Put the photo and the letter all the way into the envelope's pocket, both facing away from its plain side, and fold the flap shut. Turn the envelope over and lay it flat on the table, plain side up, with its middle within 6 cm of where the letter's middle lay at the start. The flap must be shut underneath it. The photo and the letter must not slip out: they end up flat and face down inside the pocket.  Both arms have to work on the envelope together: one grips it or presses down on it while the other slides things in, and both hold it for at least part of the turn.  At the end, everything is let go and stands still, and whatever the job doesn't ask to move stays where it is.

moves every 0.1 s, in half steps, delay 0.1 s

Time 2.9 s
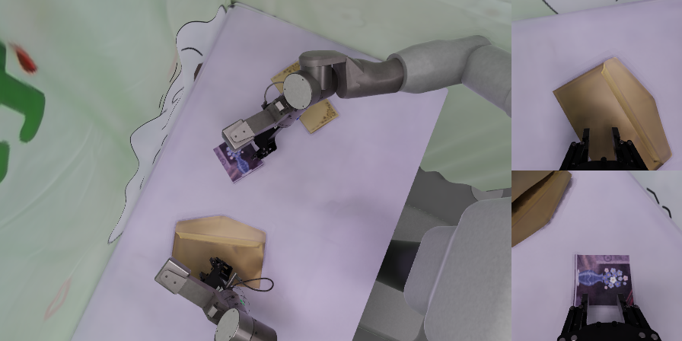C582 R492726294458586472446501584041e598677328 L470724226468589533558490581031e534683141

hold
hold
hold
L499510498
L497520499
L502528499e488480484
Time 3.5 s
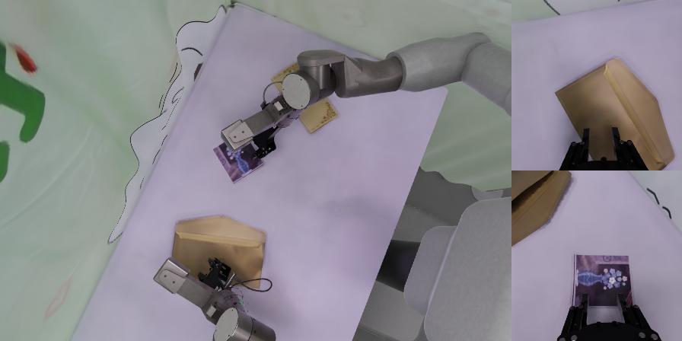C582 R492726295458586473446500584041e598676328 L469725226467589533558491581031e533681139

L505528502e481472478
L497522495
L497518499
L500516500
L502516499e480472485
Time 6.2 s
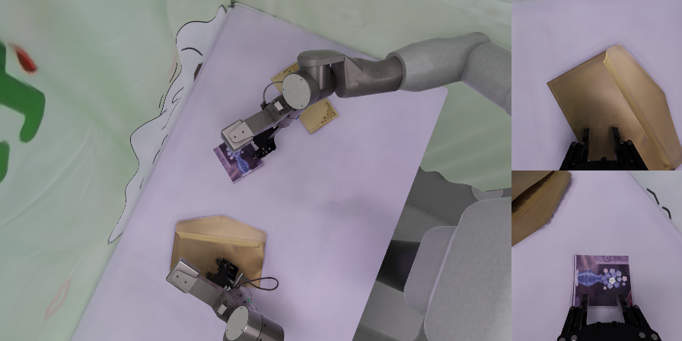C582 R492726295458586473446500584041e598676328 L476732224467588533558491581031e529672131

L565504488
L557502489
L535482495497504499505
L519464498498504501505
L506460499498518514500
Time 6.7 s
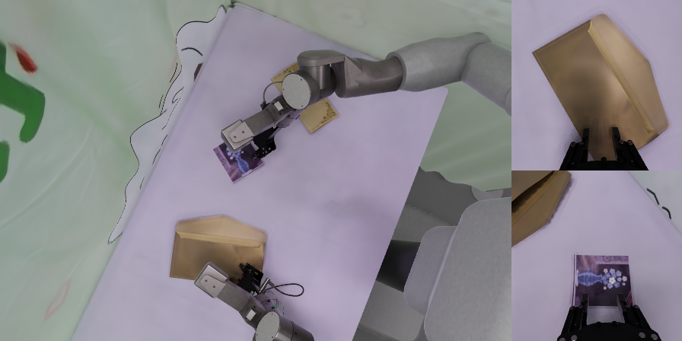C582 R492726295458586473446500584041e598676328 L487729222469589533559491580034e532669125

L509468500495530522500
L522486496492540526500
L527496496492546530500
L533502491490548531500
L534502493489548529500
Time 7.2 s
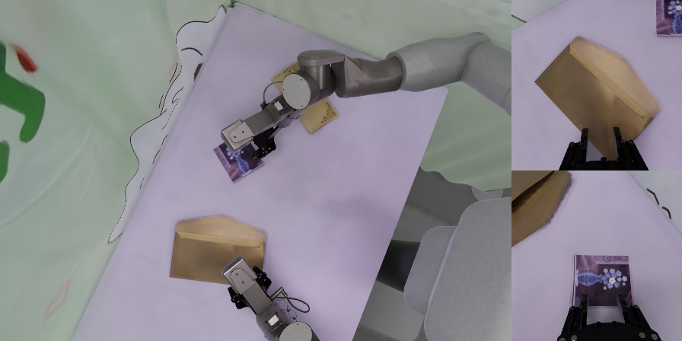C582 R492726295458586473446500584041e598676328 L489724222458581541582515555035e533660118

L534502493489548529500
L530500493490548531500
L530500493490546531500
L529502491490546531500
L528502494490546531500
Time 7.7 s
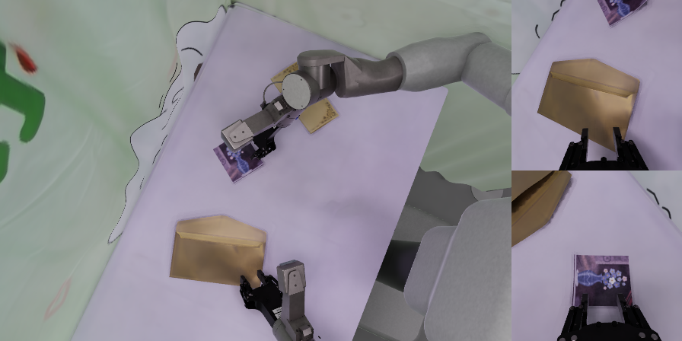C582 R492726295458586473446500584041e598676328 L495723222455571554588545514035e534648112

L527502492489546529500
L527500492489546529500
L522500490490546531500
L522502490490546531500
L521502488490544531500
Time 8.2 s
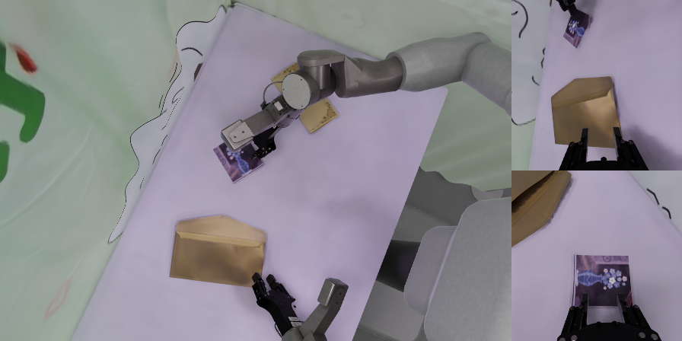C582 R492726295458586473446500584041e598676328 L502722221462563567569568475035e537638108

L520502491491544533500
L520502491491546533500
L522504490490544531500
L519502489488544532500
L515500493491534524500
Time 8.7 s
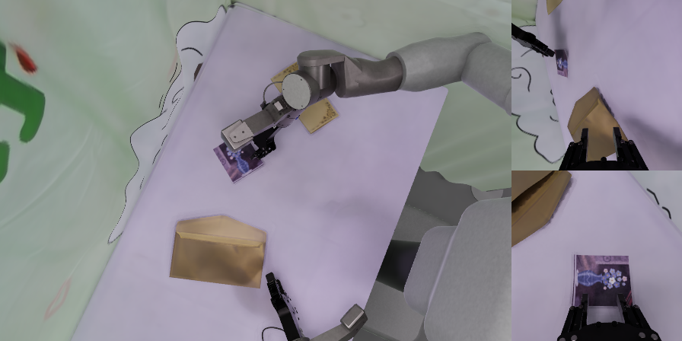C582 R492726295458586473446500584041e598676328 L508721220474559576529580448035e538633107

L508500494495524518500
L501498497498512510500
L497498497
L496498500
hold
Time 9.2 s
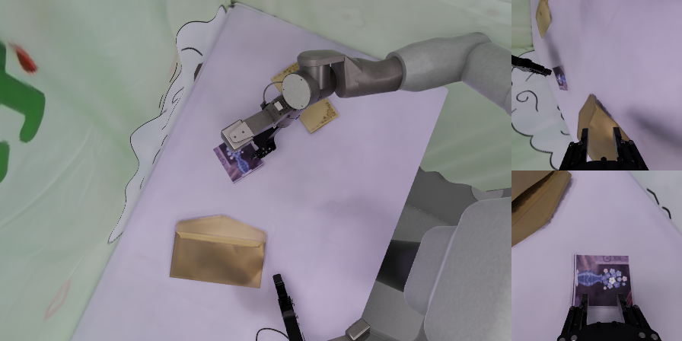C582 R492726295458586473446500584041e598676328 L509721220477559577517581443035e538632106

hold
L493498503501496497500
L486498504504490494500
L474496510508478488500
L464496512509468482500
L453494517512460479493
L448494522512456474493
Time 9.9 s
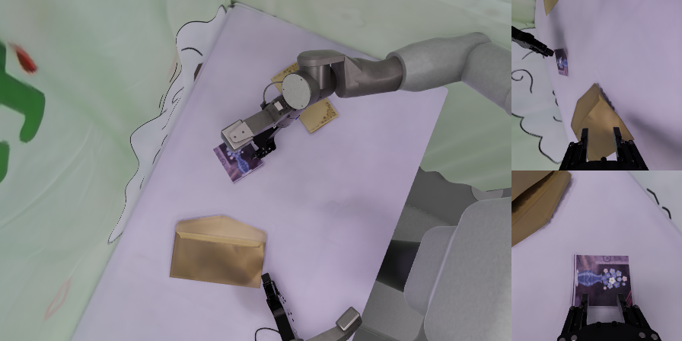C582 R492726295458586473446500584041e598676328 L501721221467559574540580454033e537636107

L447490524514452474495
L446490525516452473500
L446490527516452473500
L444490526514452474500
L444488526515452475500
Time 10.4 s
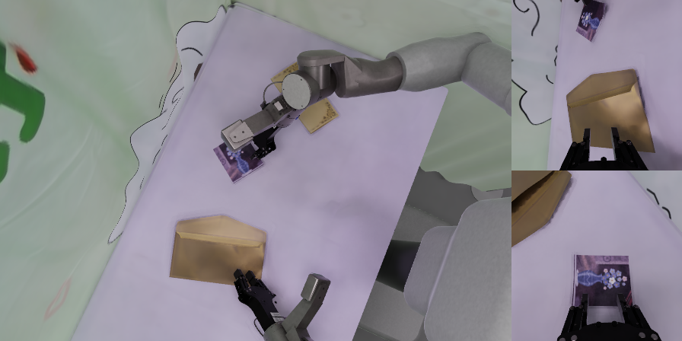C582 R492726295458586473446500584041e598676328 L487721225452562562573568489029e534646112

L443488524517452475500
L443490524516452473500
L440490523514452474500
L439488526515452475500
L439490526517450475500
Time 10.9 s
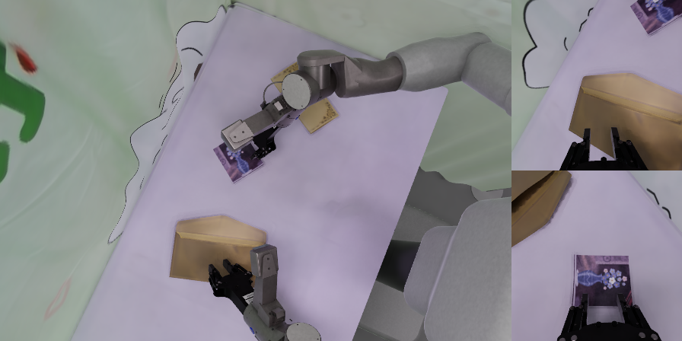C582 R492726295458586473446500584041e598676328 L472719229443568546582547532029e531663123

L438498524516450473500e505596582
L440506523515450471500
L438514522515450471500
L437518525517450470500
L436522523517448470500e496550621
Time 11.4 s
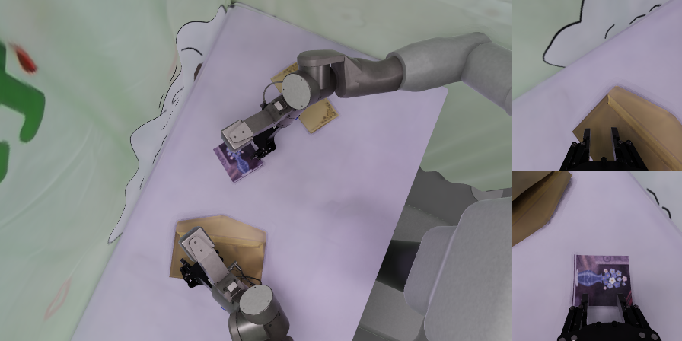C582 R492726295458586473446500584041e598676328 L457722234444578530568522570029e531683146

L437522525515448471500e484526618
L441516521511456477500
L450514521512464479500
L465510516510474484500
L476506511506482489500e471482522
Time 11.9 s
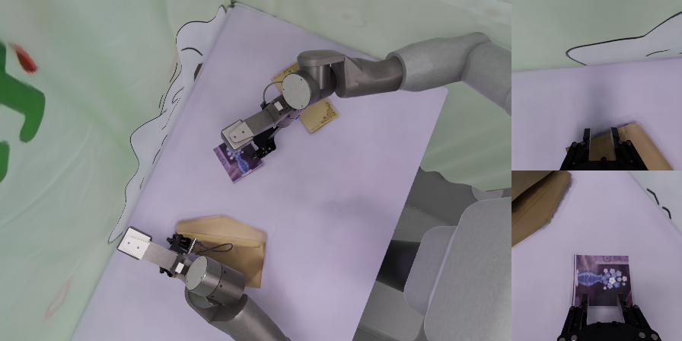C582 R492726295458586473446500584041e598676328 L444726238452586519541502591029e529688168

L490504507502492495500e476484500
L491500495
hold
hold
hold
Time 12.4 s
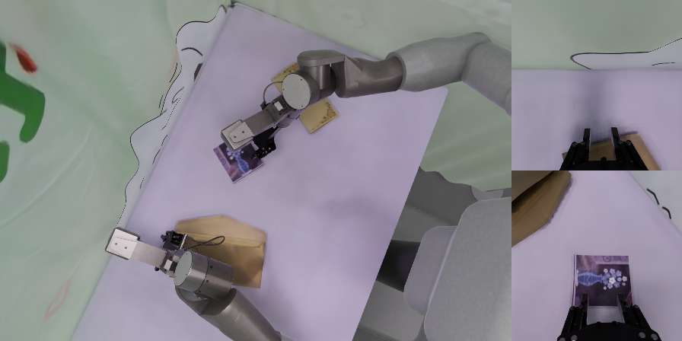C582 R492726295458586473446500584041e598676328 L443727239453586519537500593029e526686170

L502512499
L502522499
L504534498
L505542497e485486472
L512532497e486486469
L515516493
